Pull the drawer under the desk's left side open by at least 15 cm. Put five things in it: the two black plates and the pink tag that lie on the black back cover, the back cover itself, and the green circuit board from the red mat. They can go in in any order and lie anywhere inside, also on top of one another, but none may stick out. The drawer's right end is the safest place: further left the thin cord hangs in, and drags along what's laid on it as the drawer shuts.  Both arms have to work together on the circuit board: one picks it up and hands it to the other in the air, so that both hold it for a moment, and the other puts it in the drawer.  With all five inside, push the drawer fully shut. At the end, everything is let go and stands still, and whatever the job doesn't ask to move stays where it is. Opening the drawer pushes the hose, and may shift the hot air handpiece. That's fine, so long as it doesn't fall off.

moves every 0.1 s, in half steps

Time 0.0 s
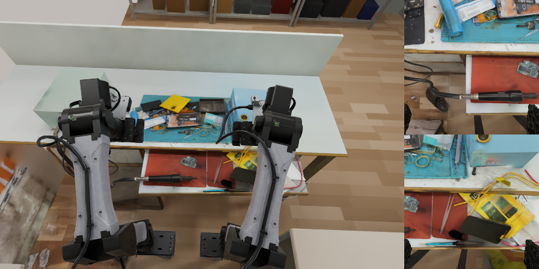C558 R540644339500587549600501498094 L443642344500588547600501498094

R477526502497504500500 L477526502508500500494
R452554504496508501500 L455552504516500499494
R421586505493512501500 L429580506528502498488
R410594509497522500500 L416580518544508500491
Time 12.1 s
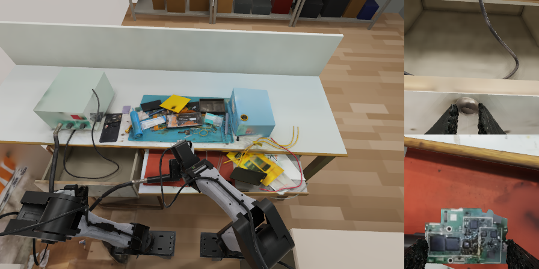C558 R481699338470583548595521523066 L385715323502538593600497499019

R455430528533472521490 L500492459505506506490
R466438526528482518490 L502492460508506506490
R476442525523490517490 L501492475510506505490
R481444526521494514490 L502492482510504505490
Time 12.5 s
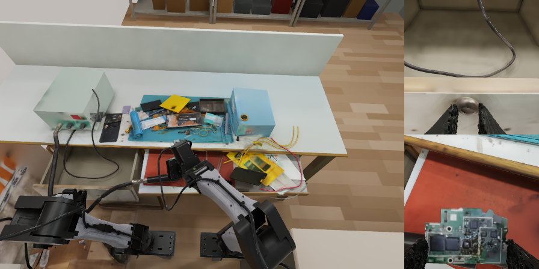C558 R479698339464580548592523532066 L385715320504539592600499496019

R483446526521496514490 L502492482510502502490
R483446526521496514490 L502492482510500502490
R486450524519498512490 L502492482511500500490
R487462518514498509490 L502492482510498499490
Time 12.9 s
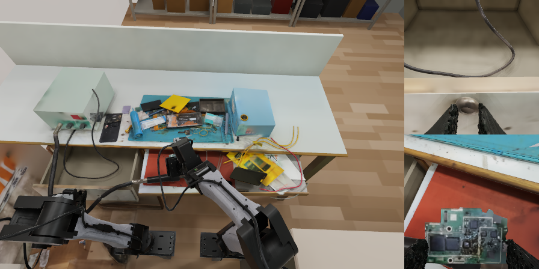C558 R477693341460575553591524534066 L385715320505539592600500495019

R492478512507500505490 L502492482510498499490
R494488508 L502492482510498499490
R497490506 L502492482510496499490
R497492506 L502492482510496499490
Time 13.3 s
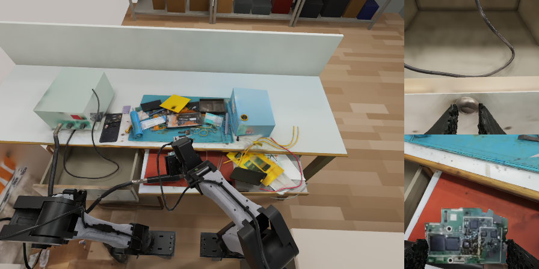C558 R477692342459573554590525535066 L385715320505539592600500494019

R498496504 L502492482510496499490
L502492482510496499490
L502492482510496499490
L502492482510496499490
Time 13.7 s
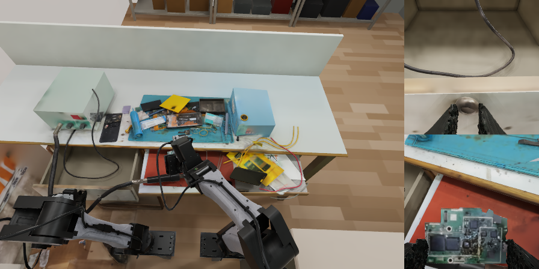C558 R476691342458573555590525535066 L385715320505539592600500494019

R501504499 L502492482510496499490
R501504499 L502492482510496499490
R501504499 L502492482510496499490
R501504499 L502492482510496499490
R501504499 L501492483510496499490
R501504499 L502492482511496498490
R501504499 L502492482510496499490
R501504499 L502492482510496499490
R501504499 L502492482511496498490
R501504499 L502492482511496498490
L501492483510496499490
L502494482510496496490
L502492482511496498517
L502492482511496498517
L501492483510496496515
L502496496509498495500
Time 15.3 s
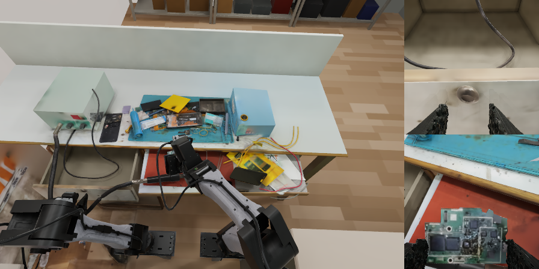C558 R476691342458573555590525535066 L385714317503537593600502496036

L501498504506500495500
L497502503503500494500
R493504498506490503490 L500474497487498495511
R487504498511482506490 L505444490473498498511
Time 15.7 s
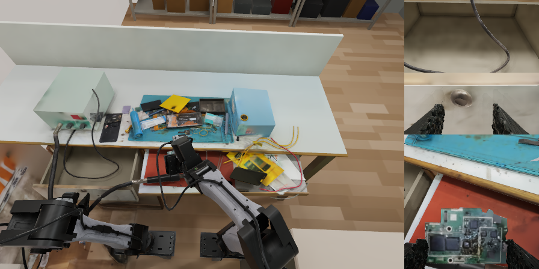C558 R476691342458572555590525536066 L387712317504536593600499496044

R479508498519470512490 L516416520449498504520
R472510496525460515490 L528404551429496506515
R465506494529452520490 L543436597419494501519
R456492497534448523490 L548476617417482492512
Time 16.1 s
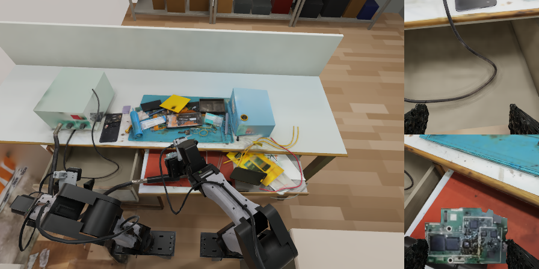C558 R475694342446566552582527550066 L395696330509560580599504486069

R452490498537446526490 L532500620414470492518
R451492494539446524490 L511494621415464502512
R452490492539444524490 L496482626419460512516
R452486490539444524490 L495488624419460515510
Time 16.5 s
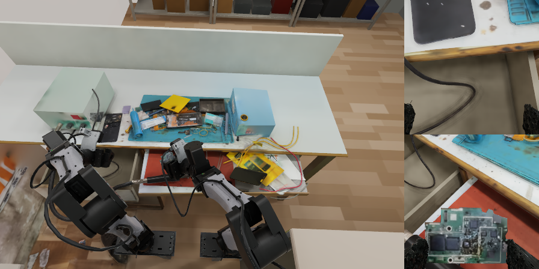C558 R470696343430555545567528569066 L405694356511585551599497485091

R452482490540444526490 L498498610422460515505
R455484484540444526490 L499496596424464515500
R458486481540444526490 L490496563439466516500
R461486479543444526490 L484496536448472515500
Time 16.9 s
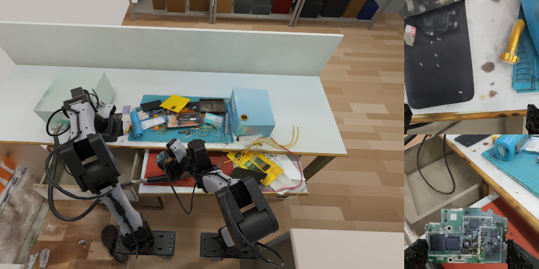C558 R464697344416542534547524585066 L409694377506597522600495493093

R461486476543444526490 L485500498463476515500
R463484474543444526490 L481498485475482515500
R464480476541446527490 L480496481487486515500
R465474480541448527490 L478494493494490517500
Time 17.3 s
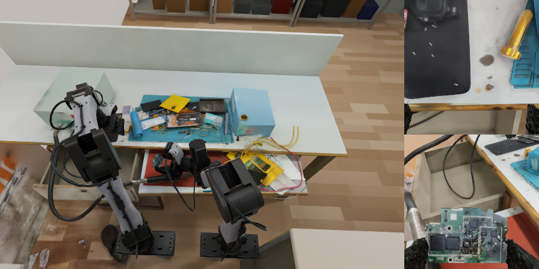C558 R459700343406530518524517595066 L409695375506599510600494499093

R469468485539454524490 L474492505499492517500
R475470482536460521490 L474492507499492517500
R485474481528472515490 L478492509501494516500
R494484481518480511490 L483494511502496511500
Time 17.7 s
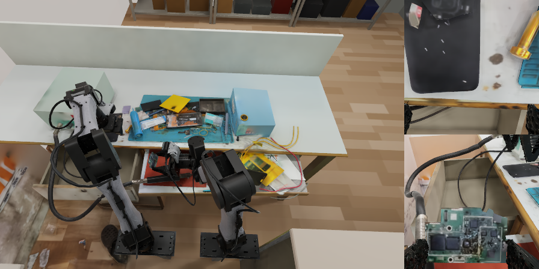C558 R456697343402521507509507599066 L407694375501600509600498502093

R496488484512486508490 L491500508501498507500
R499492487510490505490 L494500508
R499494490508492503490 L497500508
R500496489508494503490 L497500508
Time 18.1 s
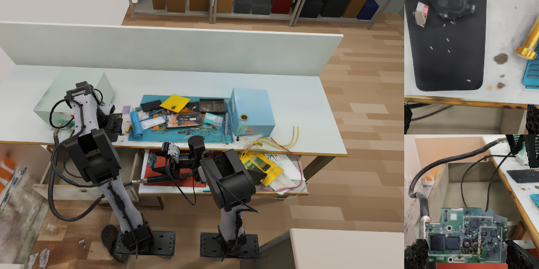C558 R455696342402519505506504600066 L406694375499600508600501503093

R500496492506494503490 L498500507
R502498493 L500502506
R500502494 L500502506
R502506496
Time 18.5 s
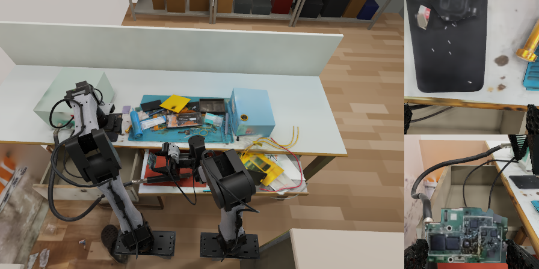C558 R455695342402517503503501600066 L406694375499600509600501503093

R500506497
R500506497
R500504497
R500504497
R500504497
R500504497
R500504497
R500504497
hold
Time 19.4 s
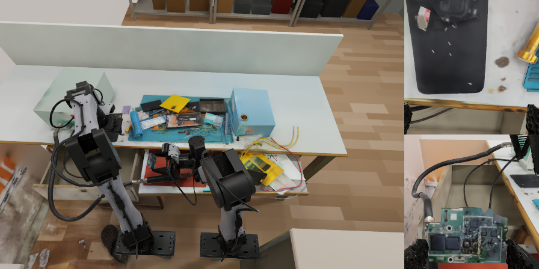C558 R455696341402518503503502600066 L406694376499600509600501503093

hold
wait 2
L494520505
L488536511
L485548514
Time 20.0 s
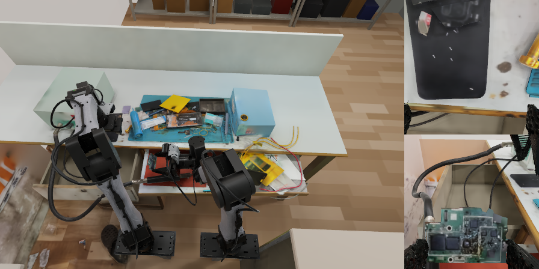C558 R455696341402518503503502600066 L405696377499600510600501503093

L487550509
L483542502
L482534495
L483534488
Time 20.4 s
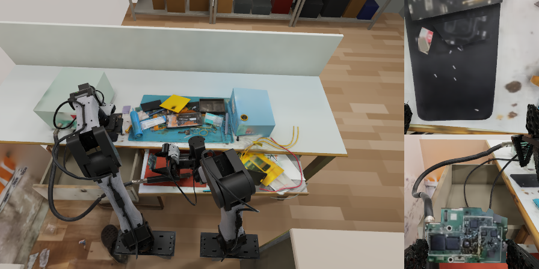C558 R455696341402518503503502600066 L404700380498599512600502503093

L482534484
L482534481493502498500
L485536481493500498500
L488536481494500497500
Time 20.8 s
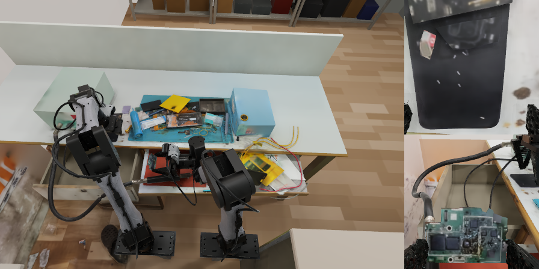C558 R455696341402518503503502600066 L403702380498599511600502502093

L491534481
L492530480
L491526481
L491522481
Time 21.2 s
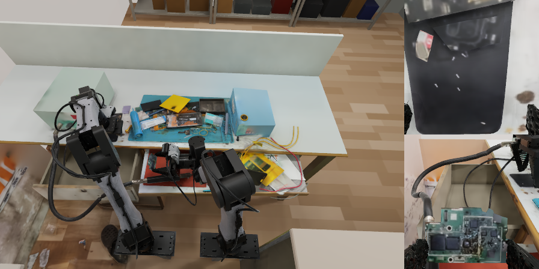C558 R455696341402518503504502600066 L403704380498599511600502502093

L491520481
L491520481
L491520481
L492518483
